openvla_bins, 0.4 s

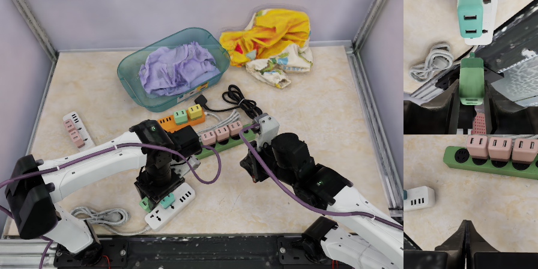R 111 72 872, -57 -26 78, 80 -37 47, 0. L -132 171 854, -4 57 82, 67 62 -40, 26. Camera 951, -5 -50 -87

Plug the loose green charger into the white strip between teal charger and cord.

128 128 128 128 128 128 0 131 130 136 129 129 128 0
